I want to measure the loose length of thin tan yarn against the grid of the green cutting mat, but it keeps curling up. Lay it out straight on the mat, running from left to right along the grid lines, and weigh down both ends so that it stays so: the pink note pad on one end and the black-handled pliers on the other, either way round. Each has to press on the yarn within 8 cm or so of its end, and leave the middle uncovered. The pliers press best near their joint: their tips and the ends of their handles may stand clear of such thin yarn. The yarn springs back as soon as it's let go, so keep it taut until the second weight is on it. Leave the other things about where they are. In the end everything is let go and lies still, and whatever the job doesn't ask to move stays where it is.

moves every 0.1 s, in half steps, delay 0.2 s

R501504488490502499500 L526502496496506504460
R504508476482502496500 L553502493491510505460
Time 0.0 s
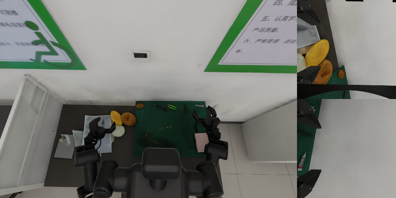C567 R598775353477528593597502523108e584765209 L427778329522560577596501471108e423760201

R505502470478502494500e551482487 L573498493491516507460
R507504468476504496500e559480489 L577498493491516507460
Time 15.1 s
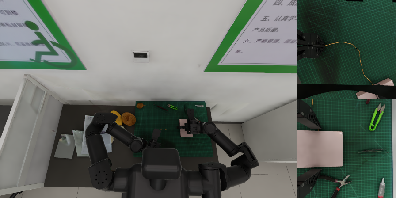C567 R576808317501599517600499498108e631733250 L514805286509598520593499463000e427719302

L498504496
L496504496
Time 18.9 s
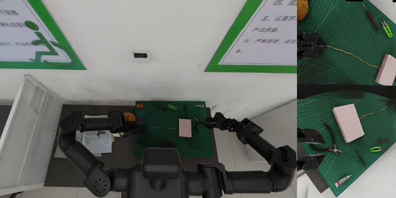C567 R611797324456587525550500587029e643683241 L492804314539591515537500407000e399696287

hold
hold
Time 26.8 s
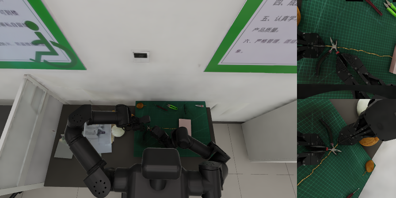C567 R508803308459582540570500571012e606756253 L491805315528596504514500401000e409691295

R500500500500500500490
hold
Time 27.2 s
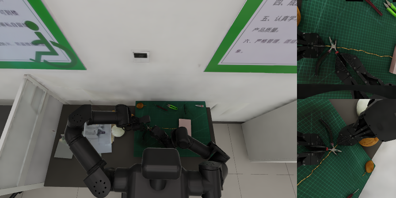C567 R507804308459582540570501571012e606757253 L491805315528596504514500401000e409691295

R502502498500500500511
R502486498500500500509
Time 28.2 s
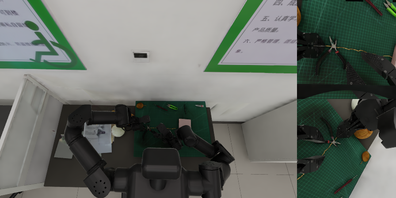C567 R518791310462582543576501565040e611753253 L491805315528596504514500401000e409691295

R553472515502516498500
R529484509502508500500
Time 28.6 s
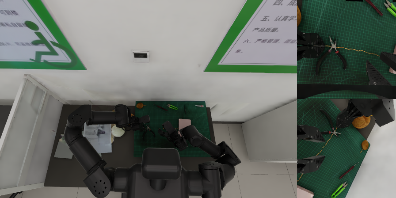C567 R526787312467582547582500558040e616749251 L490805315528596504514500401000e409691295

R527484509500506500500
R522488506500506500500
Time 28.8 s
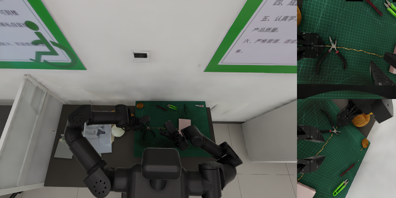C567 R529785313468582548583500555040e618748251 L490805315528596504514500401000e409691295

R518490506
R512492503500504500500
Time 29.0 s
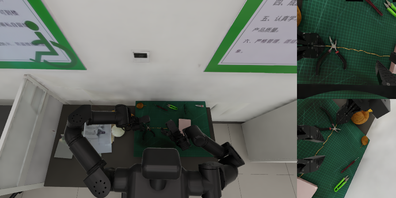C567 R531784313469582548584500554040e620747250 L490805315528596504514500401000e409691295

R512492503
R512492503500504500500e514484499
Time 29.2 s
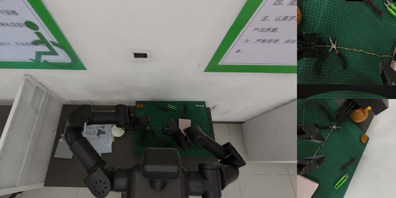C567 R533784314470582549585500552040e621746250 L490805315528596504514500401000e409691295

R514490505
R510492503
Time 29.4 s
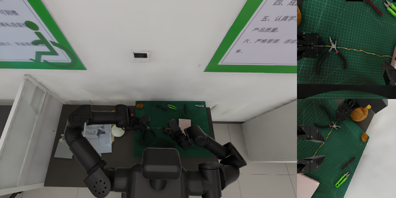C567 R534783314470582549586500552040e621745250 L490805315528596504514500401000e409691295

R504494502
hold
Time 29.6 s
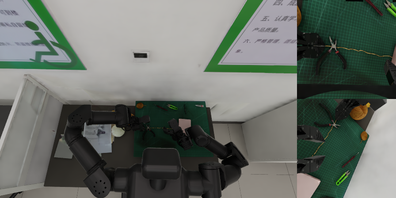C567 R535782314471582549586500551040e623743250 L490805315528596504514500401000e409691295

hold
hold
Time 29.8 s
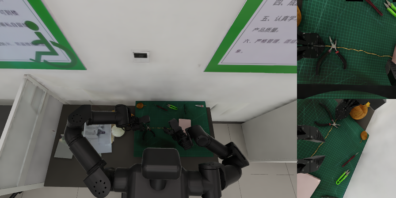C567 R535782314471582549586500551040e623743250 L490805315528596504514500401000e409691295

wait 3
L500500500500500500516
L500500500500500500516
L500500500500500500513
L500500500500500500505
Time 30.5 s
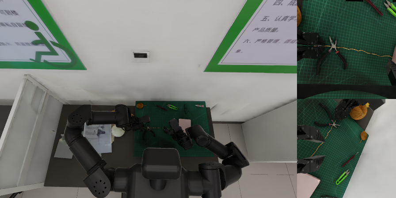C567 R535782314471582549586500551040e623743250 L490805315528596504514500401010e409691295

hold
hold
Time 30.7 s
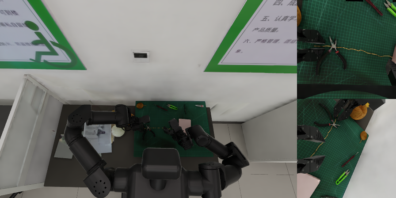C567 R535782314471582549586500551040e623743250 L490805315528596504514500401015e409691295

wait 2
L498476500
L496452500
L484428497502494496525
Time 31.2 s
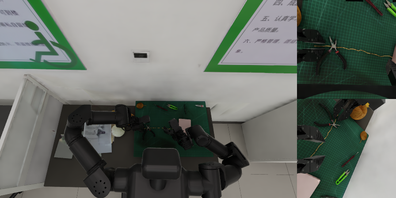C567 R535782314471582549586500551040e623743250 L490804314527596503514499401015e408690294

L471418491503486492525
L459416486503482490519e419494420
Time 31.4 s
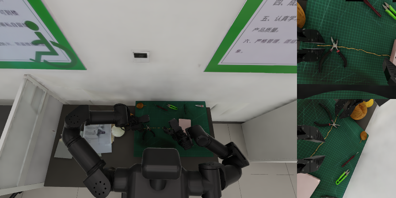C567 R535782314471582549586500551040e623743250 L489799314528596503515499401018e406688292

L457414484505480490507e418506408
L477446490505488492500
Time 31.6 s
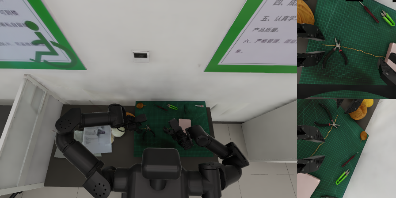C567 R535782314471582549586500551040e623743250 L483789312530595506522499403038e397686284

L498480500
L504498500
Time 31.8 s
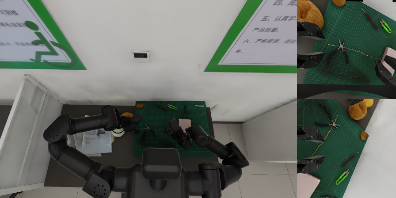C567 R535782314471582549586500551040e623743250 L480783311532594509528500404039e391686278

hold
hold
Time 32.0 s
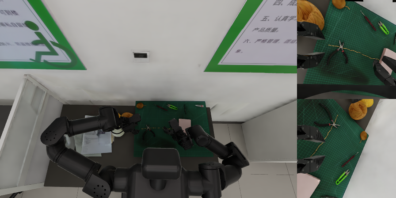C567 R535782314471582549586500551040e623743250 L480783311532594510528500404039e391687276

hold
hold
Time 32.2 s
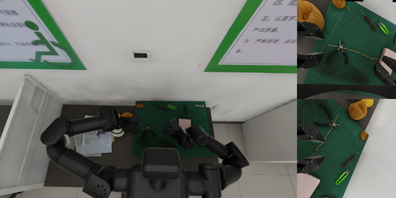C567 R535782314471582549586500551040e623743250 L480783311533594510528500404039e391687276

hold
hold
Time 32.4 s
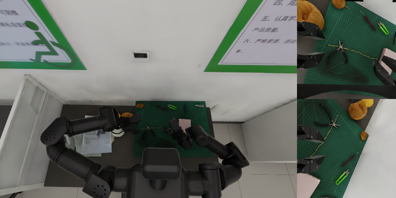C567 R535782314471582549586500551040e623743250 L480783311533594510528500404039e391687276

hold
hold
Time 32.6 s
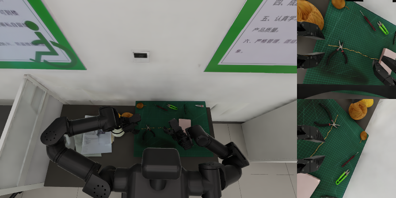C567 R535782314471582549586500551040e623743250 L480782311533594510528500404039e391687276

hold
hold
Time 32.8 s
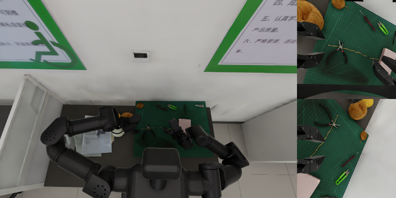C567 R535782314471582549586500551040e623743250 L480782311533594510528500404039e391687276

hold
hold
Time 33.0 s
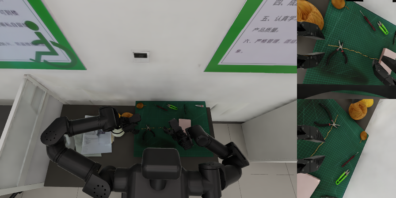C567 R535782314471582549586500551040e623743250 L480782311533594510528500404039e391687276

hold
hold
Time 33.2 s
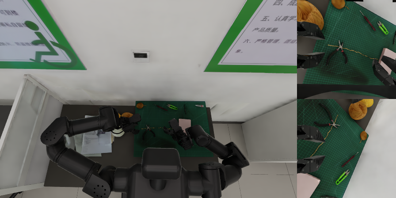C567 R535782314471582549586500551040e623743250 L480783311533594510528500404039e391687276

done
